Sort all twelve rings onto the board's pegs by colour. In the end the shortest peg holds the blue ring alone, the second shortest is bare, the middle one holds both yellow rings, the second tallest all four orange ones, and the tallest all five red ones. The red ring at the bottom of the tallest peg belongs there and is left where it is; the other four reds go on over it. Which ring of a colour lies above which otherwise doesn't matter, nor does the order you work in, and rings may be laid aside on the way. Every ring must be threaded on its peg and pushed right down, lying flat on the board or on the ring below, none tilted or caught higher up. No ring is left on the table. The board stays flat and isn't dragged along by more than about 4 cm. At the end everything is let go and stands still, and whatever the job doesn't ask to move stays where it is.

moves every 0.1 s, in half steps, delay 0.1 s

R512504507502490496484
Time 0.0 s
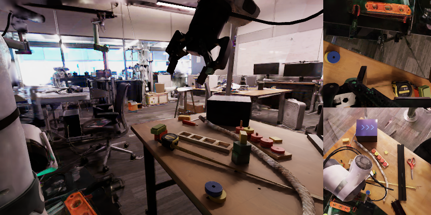C513 R512509343458590493431473567081e440412293

R523508515504482492484
R556520535509470488486
R583530551509462484500
R618540571509454482500
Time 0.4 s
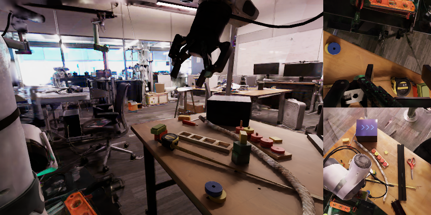C513 R515511346462592494425473561065e442412294

R645548585509448480500
R663554596509444480500
R670558602509440480500
R674558604509440480500
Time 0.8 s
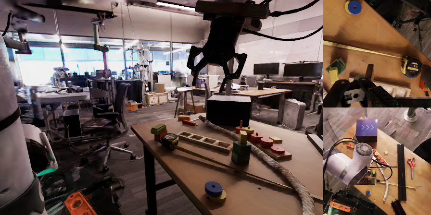C513 R533517358474596493411478539065e452414304

R676558604511438479500
R676556604511440479500
R674556604511442479500
R661550596509446480500
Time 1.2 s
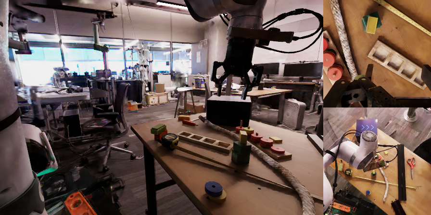C513 R556526373487599495401488510065e467420318

R647546589511450483500
R616534569509456486500
R591524551509460488500
R560510534506472492500
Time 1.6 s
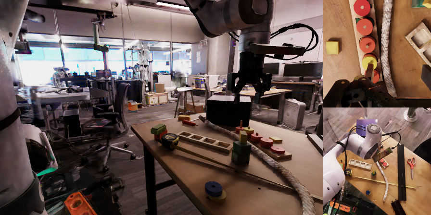C513 R574533385497600497401497486065e478429327

R537500520506484494500
R521494511504490498500
R514494507504494498500
R512496507
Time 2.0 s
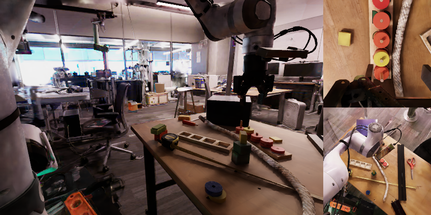C513 R579534387500600499402500478065e481432328

R510496507
R508498504
R506500504
R504502502
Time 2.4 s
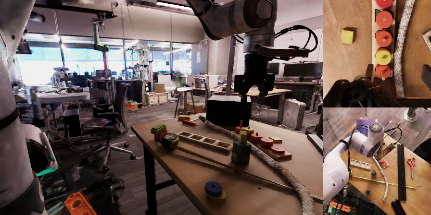C513 R580533387500600500403500477065e481432328

hold
hold
hold
hold
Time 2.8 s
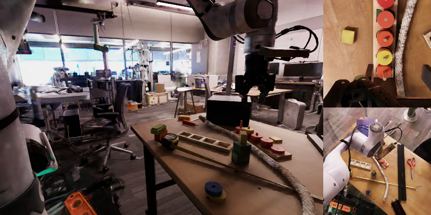C513 R580534388500600500403500476065e482432328

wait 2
R504508508
R511520515502500496500
R515552525
R514580531
R510602529
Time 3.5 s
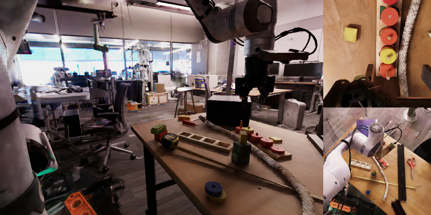C513 R582537390502600501403502476065e483434329

R510610527
R509602519
R507588512500504500500
R506570508
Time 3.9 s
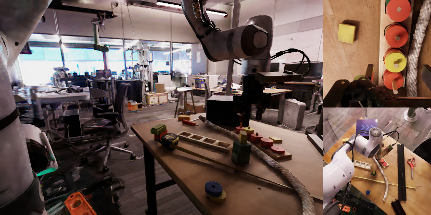C513 R583553393502600501403502476065e487440333

R504556506
R498542502498504502491
R490534497498504504491
R492520498498504504494
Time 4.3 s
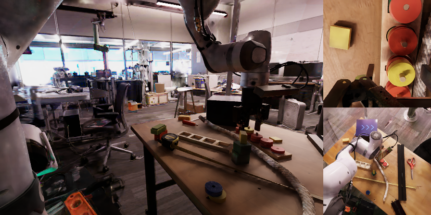C513 R583562393501600501403501476059e490444336

R494510500
hold
hold
hold
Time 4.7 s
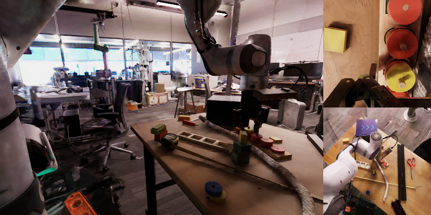C513 R582564393500600500403500476056e491445336

hold
hold
hold
hold
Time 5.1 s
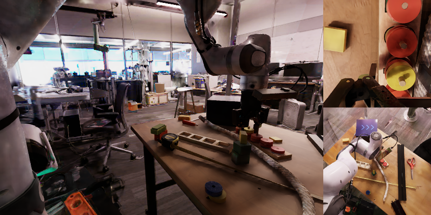C513 R582564393500600501403500478056e491445336

hold
R498500498500500500471
R500500500500500500471
R500500500500500500474
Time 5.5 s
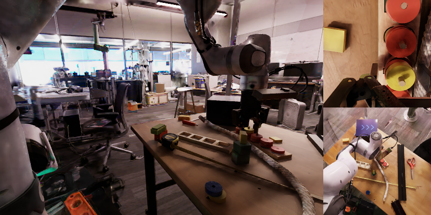C513 R582564393500600501402500478049e491445336

R500500500500500500483
R500500500500500500491
R500500500500500500491
R500500500500500500491
hold
R496488498498500502490
R494474496496498504490
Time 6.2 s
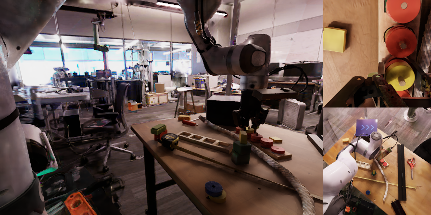C513 R582564393500600501402500478036e491445336

R494456496
R498438498
R498426496
R498420494
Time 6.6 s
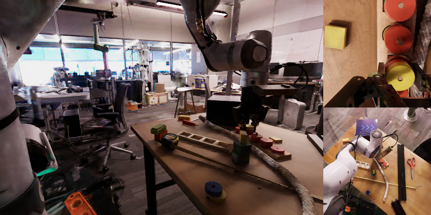C513 R582560394498600500403498478036e490445336

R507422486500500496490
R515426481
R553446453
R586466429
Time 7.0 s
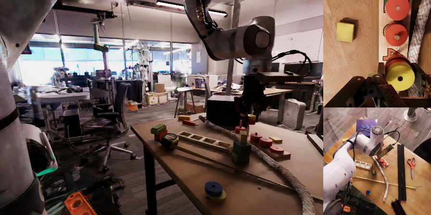C513 R583550394498600501402498479035e489442334

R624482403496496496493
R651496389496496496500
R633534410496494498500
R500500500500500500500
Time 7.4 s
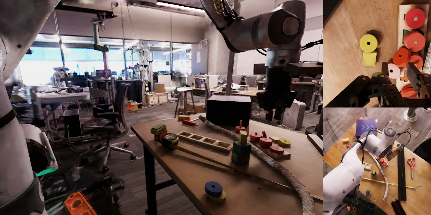C513 R598546379499600501402499480027e494444330

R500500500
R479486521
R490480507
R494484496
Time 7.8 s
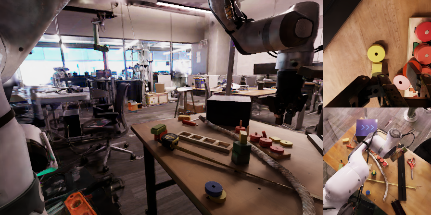C513 R602547378499600501402499480027e497448329

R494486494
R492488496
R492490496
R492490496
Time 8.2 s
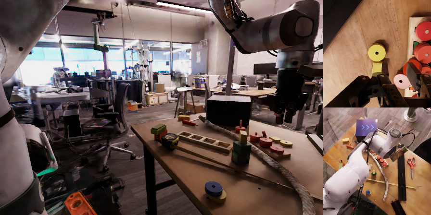C513 R602547378499600501402499480027e497448329

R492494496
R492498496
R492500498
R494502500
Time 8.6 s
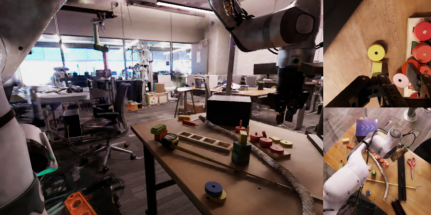C513 R602545377499600501402499481027e496447329

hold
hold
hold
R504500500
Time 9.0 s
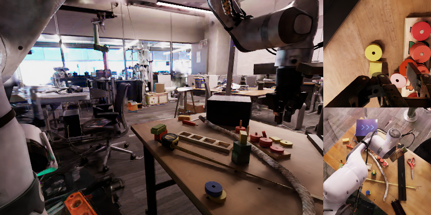C513 R601546377499600501402499480027e496446329

R504500500
R504500502
R504500502
R504500502
R493502514500500498539
R481506523500500498538
R457510544498498498536
R438514559498498498527
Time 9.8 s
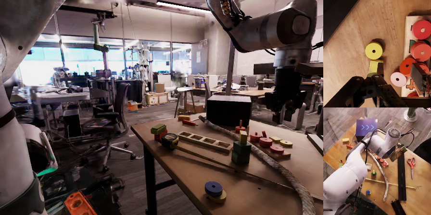C513 R600546379499600501402499479042e495446330

R426514570498500498518
R422514572498502498510
R433512556
R443508543496502498500
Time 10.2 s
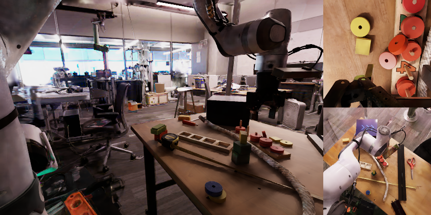C513 R590548390500600501403500477065e491443333

R467504520
R484502505
R496500496
R500498492
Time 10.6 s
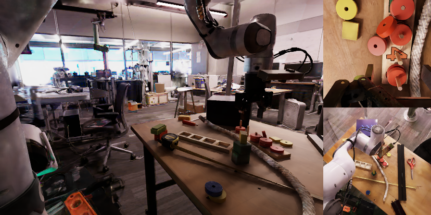C513 R584549394499600501403500477065e488442335

R502498494
R502498494
R502500496
hold
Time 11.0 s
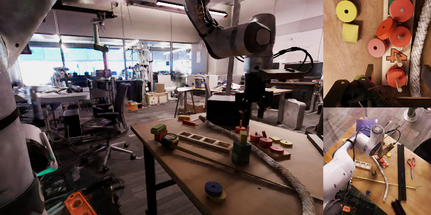C513 R584549394500600500403500477065e488442334

hold
hold
hold
hold
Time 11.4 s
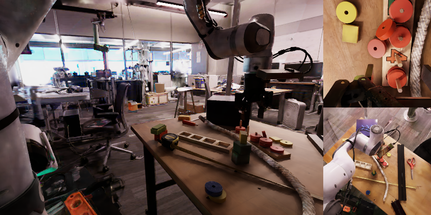C513 R584549394501600500402500478065e488441334

hold
hold
hold
R508502492502524500463
R519504483502548498463
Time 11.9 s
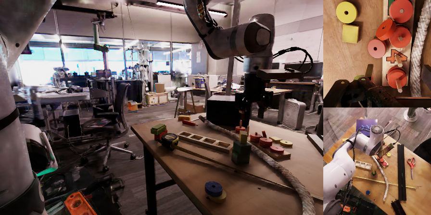C513 R585549393501600500402500479064e488441334

R529506476502576498466
R536510470504596498475
R538512472504598500484
R539518476506594498493
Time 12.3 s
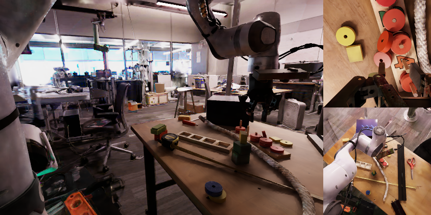C513 R588549389502600500401502515031e489442333

R527530486502564502500
R514540493500536504500
R508536502500516504500
R508528508500508502500
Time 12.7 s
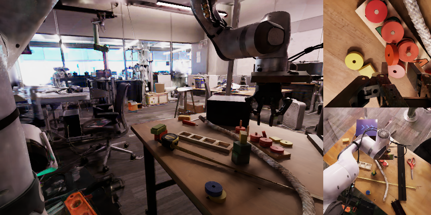C513 R591551384501600500411501545028e490442333

R509516513
R511510515
R511508515
R511508515
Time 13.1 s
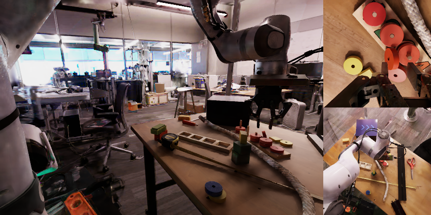C513 R591553384501600499412501547028e490443334

R511508513
R509508511
R508506506
R504504502
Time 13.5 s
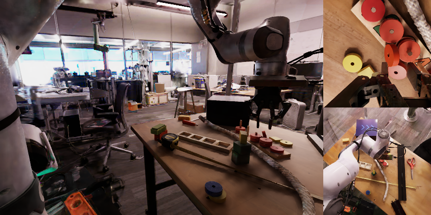C513 R591554386501600500412501548028e490444335

R502500498
R498498496
R496496496
R496496498
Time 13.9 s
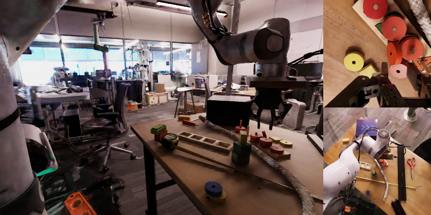C513 R593555386501600500412501548028e491446336

R494496498
R494496498
R494498498
R496496498
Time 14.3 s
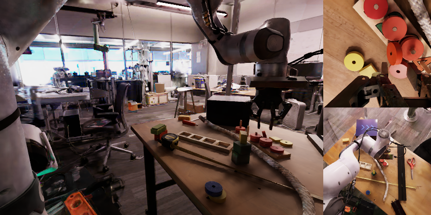C513 R592555386501600500412501547028e491446336

R496496498
R496496498
R498496498
R494502494
R493508490
R492514492
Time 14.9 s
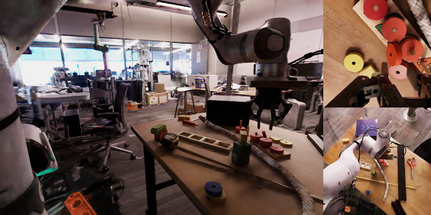C513 R592555385501600500412501547028e491446336

R492520494
R492522498
R494524502
R498522502
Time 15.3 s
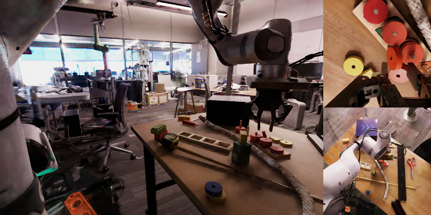C513 R592556384500600499412500548028e491446336

R500522504
R500520504
R502518504
R502518506
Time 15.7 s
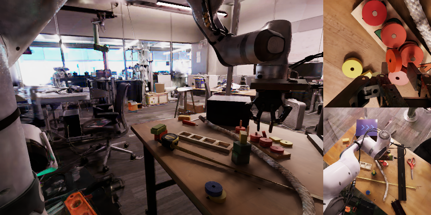C513 R591557384499600499412500548028e491446336

R502516506
R502516506
R502516504
R502512504
R502506502
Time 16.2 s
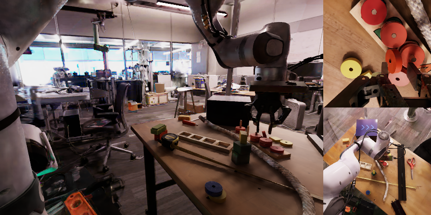C513 R591558385500600500412500547028e491446336

hold
hold
R502496500
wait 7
R500496500500500500472
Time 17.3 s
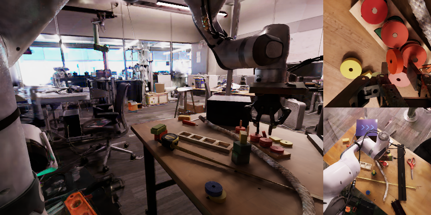C513 R591559385501600500412501547028e491446336

R498498498500500500472
R498498498500500502475
R498498498500500502485
R498498498500500502491
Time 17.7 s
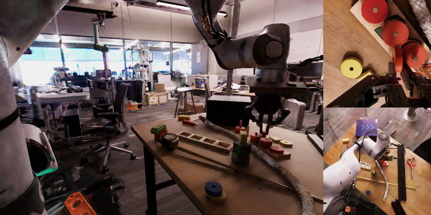C513 R592559385501600500412501547009e491446336

R498500500500500502491
R496500500500500502491
R496500500
hold
hold
